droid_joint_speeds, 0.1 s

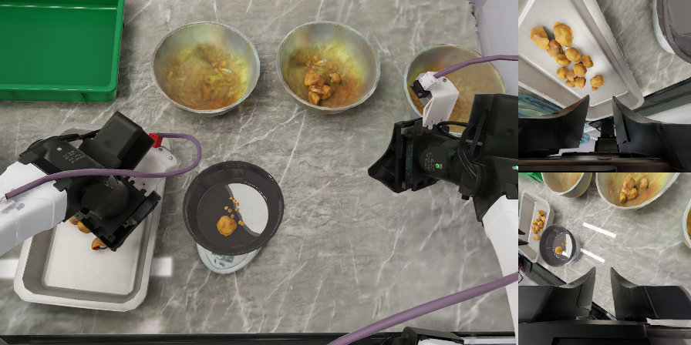R joints -8 71 55 -40 -33 -14, 293 -260 161, 54 48 -69, 38 -87 -31, 29. L joints -36 88 61 -54 1 6, 212 157 79, 11 -9 -99, -66 -75 0, 45. Camera 3 -10 848, 37 -8 -93, -2 -100 8

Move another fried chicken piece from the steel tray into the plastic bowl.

[0.00, 0.00, 0.00, 0.00, 0.00, 0.00, 0.64, 0.02, -0.03, -0.07, 0.02, -0.01, -0.02, 0.44]
